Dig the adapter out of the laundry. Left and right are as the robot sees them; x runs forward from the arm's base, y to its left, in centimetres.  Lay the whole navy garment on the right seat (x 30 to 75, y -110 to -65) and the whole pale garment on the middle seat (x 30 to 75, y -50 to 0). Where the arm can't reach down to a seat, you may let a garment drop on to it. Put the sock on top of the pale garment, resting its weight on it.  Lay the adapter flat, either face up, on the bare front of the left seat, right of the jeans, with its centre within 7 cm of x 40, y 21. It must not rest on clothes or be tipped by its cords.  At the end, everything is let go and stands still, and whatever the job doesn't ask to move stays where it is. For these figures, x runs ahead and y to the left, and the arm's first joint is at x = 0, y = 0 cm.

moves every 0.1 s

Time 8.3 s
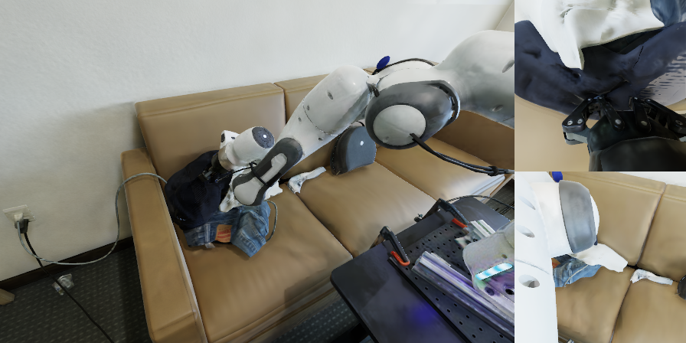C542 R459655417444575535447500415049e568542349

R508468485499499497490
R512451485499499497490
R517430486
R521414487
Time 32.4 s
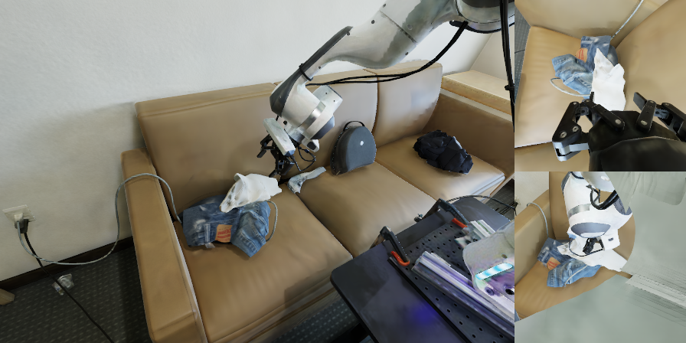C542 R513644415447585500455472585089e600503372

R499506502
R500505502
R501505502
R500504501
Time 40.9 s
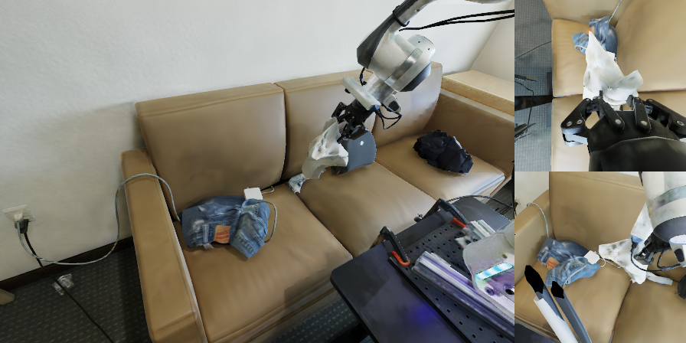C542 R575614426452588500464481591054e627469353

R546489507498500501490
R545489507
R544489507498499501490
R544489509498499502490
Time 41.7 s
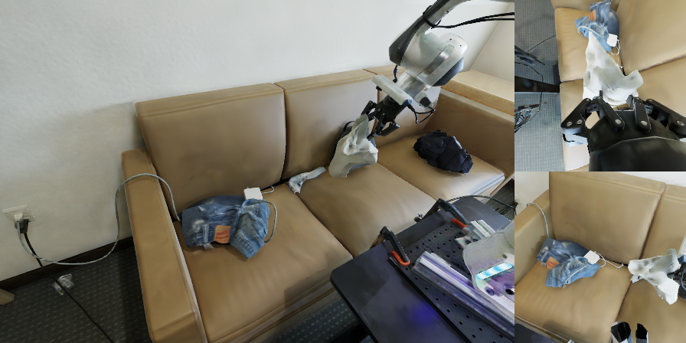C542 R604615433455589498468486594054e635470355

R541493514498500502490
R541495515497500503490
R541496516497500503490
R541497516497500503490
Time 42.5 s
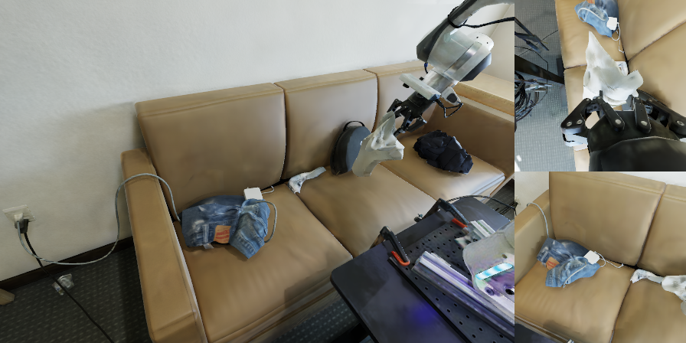C542 R632615441456590496473491596054e644473360

R541497518497500503490
R541497518497500503490e511514515
R542497518498500503490e511515515
R541497518498500502490
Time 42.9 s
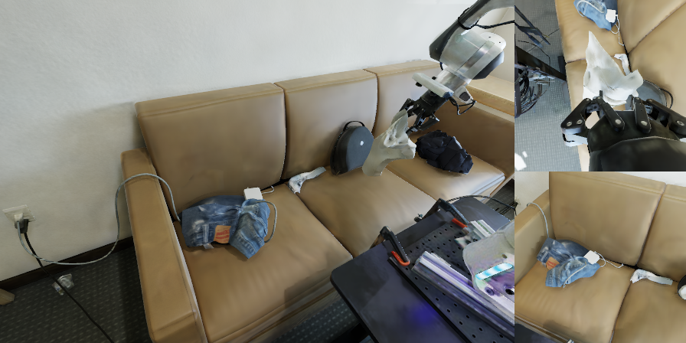C542 R645616445456590495475493597054e647477363

R540497519
R540497519498499502490
R541497519497499503490
R542497518497500503490
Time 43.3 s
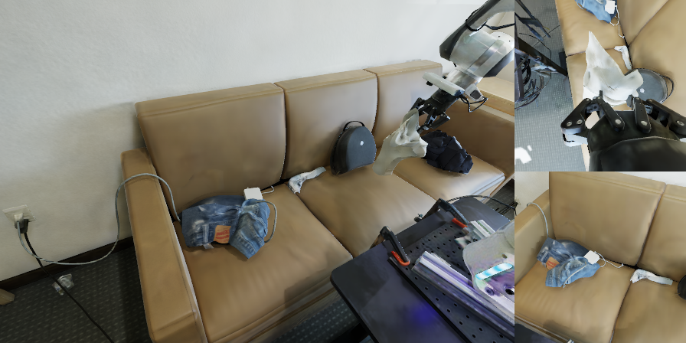C542 R660616449457590494477496597054e651482367

R543498519497500503490
R542498519498500503490
R539497518498500503490
R528497515498500503490
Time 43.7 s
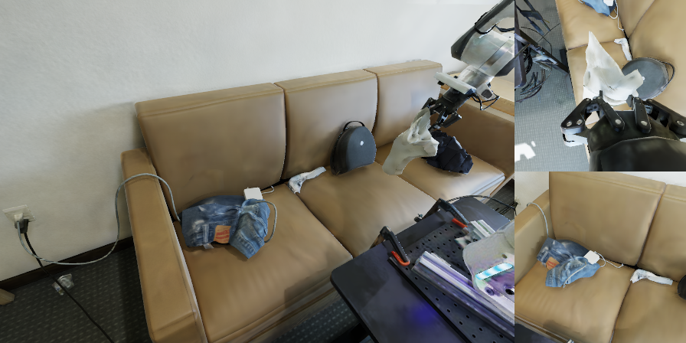C542 R674617453458590493479498598054e656488371

R523496513498500503490
R518495512498499503490
R515494511498499503490
R514494509
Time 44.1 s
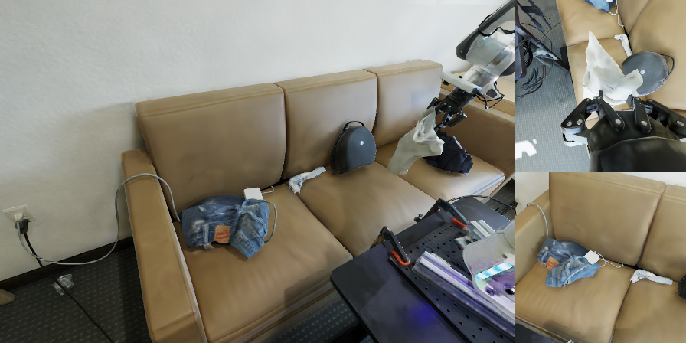C542 R681618456458590492480499598054e659492374

R512494508499500502490
R510494506
R508493505
R505492504499500503490
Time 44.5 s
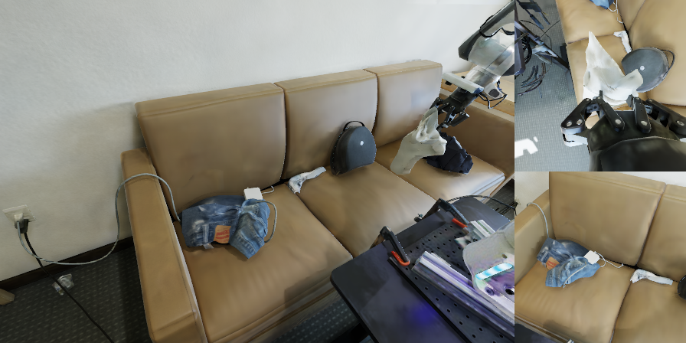C542 R684619458458591492480500598054e660494375

R505492504498500503490
R506492504498500503490
R504493503499500503490
R501493502499499503490
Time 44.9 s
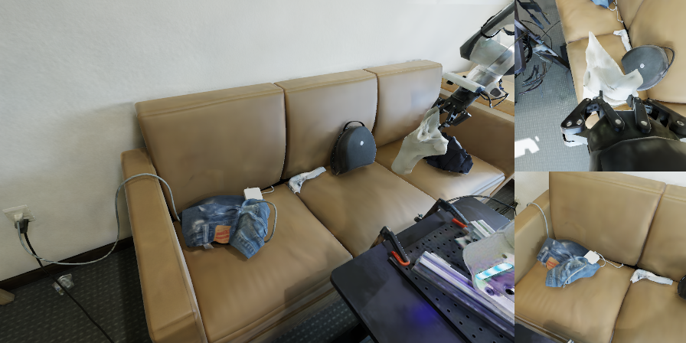C542 R687619459458591491481501598054e661496375

R499493501499499503490
R497492500499499503490
R497491500500499503490
R497491500500499503490
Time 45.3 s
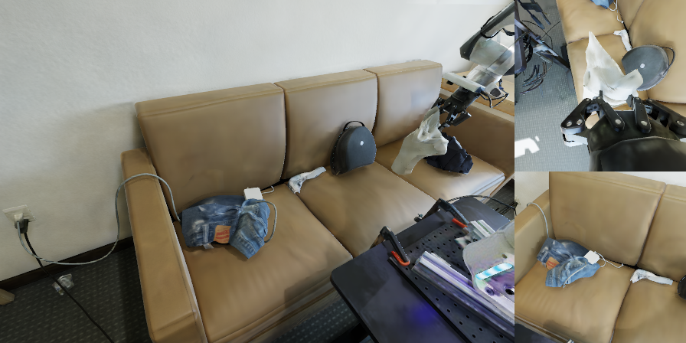C542 R687619459458590491481501598054e662497376

R498492500500500503490
R499494500
R499496500
R498498501
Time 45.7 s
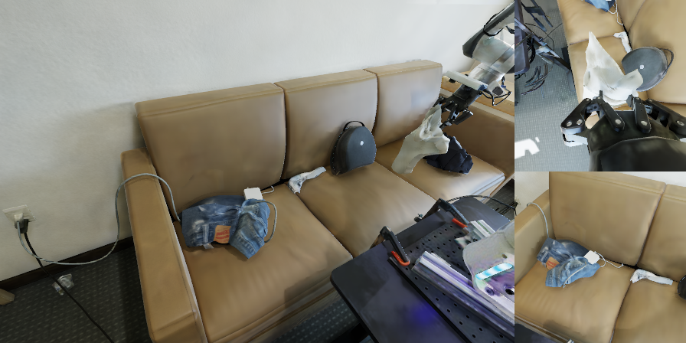C542 R687617458457590490480501598054e662497375

R497499501
R496499501
R497499501
R498499501
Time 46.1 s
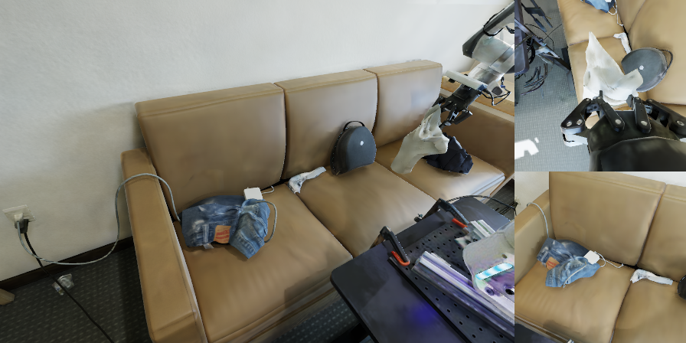C542 R686617459456589490480501598054e662497375

hold
hold
hold
hold
hold
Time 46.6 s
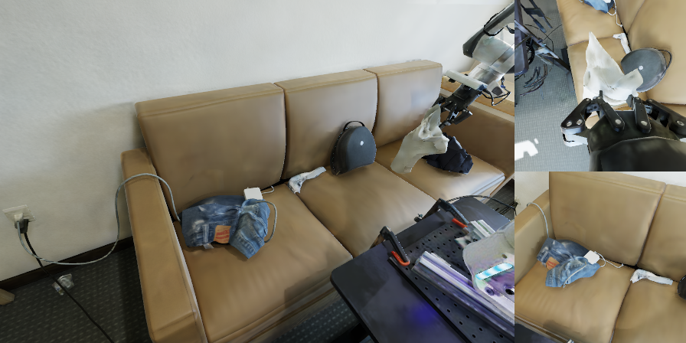C542 R686617459456589490481501598054e663497375

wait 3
R498515499
R497530498
R497535498
R492544495
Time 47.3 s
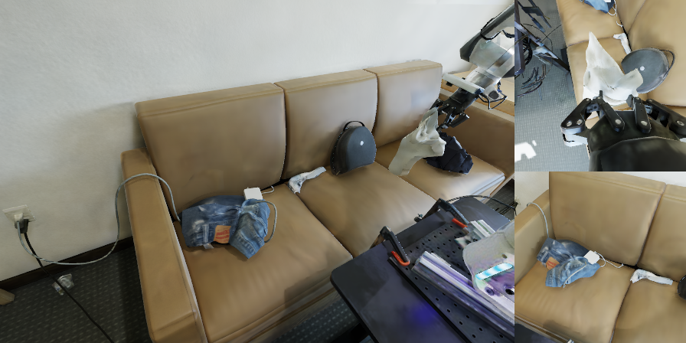C542 R685620458455589491480501598054e663498376

R488548493
R484548492
R476542488
R469535485
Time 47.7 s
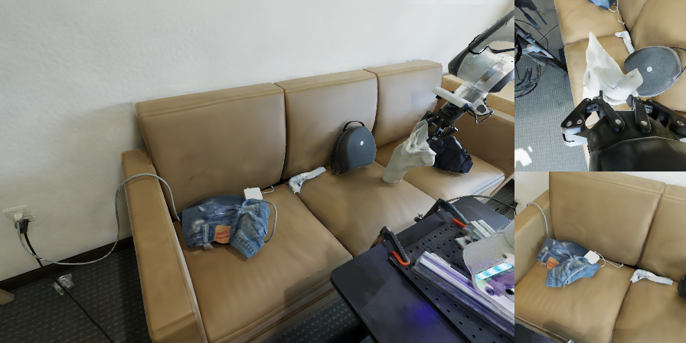C542 R679633456454588491481500598054e662501378

R464529482
R461526480
R461527475
R462525473
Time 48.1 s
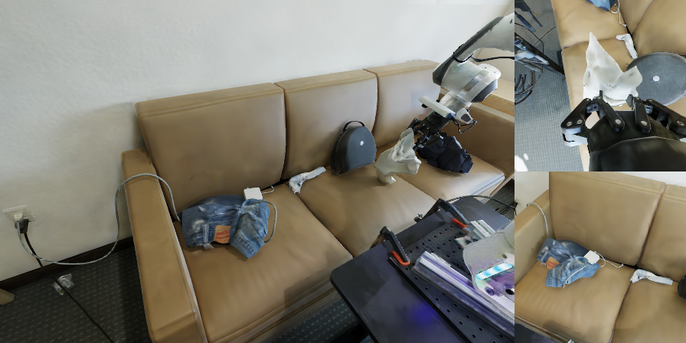C542 R667641452454588491481500598054e658501379

R463524473
R465523474
R466523474
R467525475
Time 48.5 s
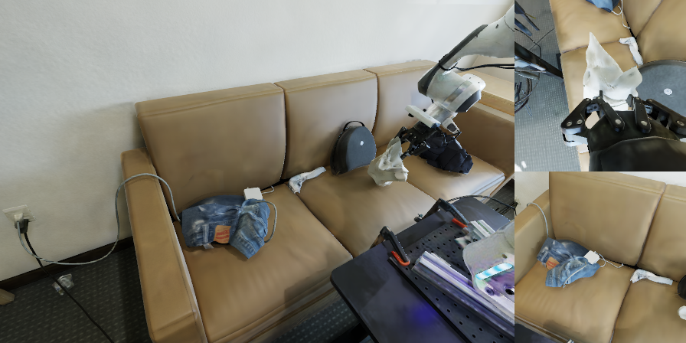C542 R656647447454588491481500598054e654500380

R468528476
R469530477
R470534479
R471538480
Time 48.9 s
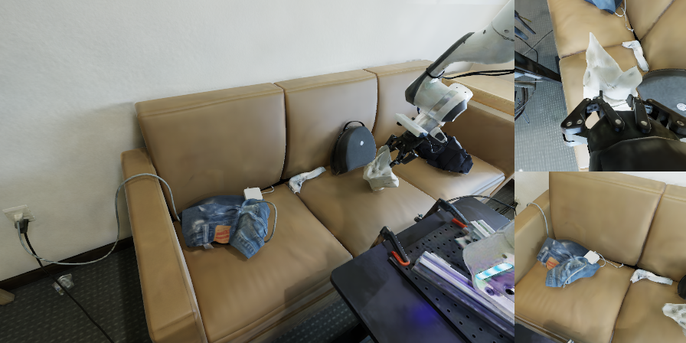C542 R644655441454588491481500598054e651501381

R474540481
R480537484
R485534487
R491531489
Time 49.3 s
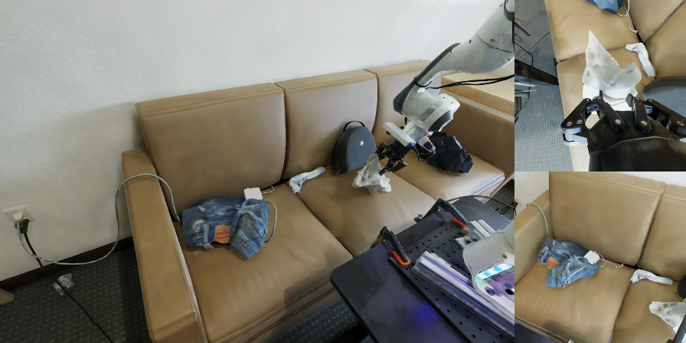C542 R635662438454588491481500598054e649505383

R494531490
R495532490
R495533491
R496534492
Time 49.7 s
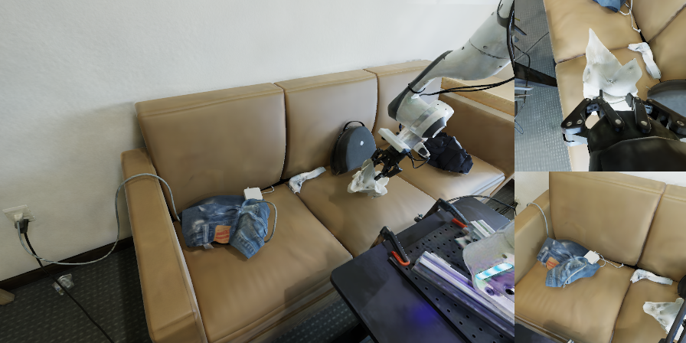C542 R632668435454588491481500598054e649508384

R496535494
R499529496
R499528497
R500526498
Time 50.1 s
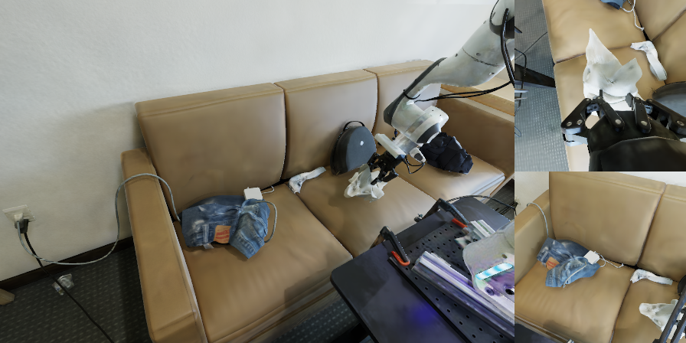C542 R630673434454588491481500598054e648512386

R500525498
R501523498
R502523498
R502524497
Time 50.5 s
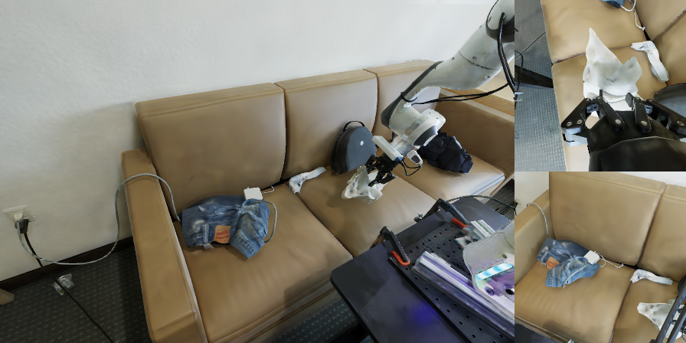C542 R629675434454588491481500598054e648514386

R502525496
R502525495
R504523495500500497490
R505521496500500497490
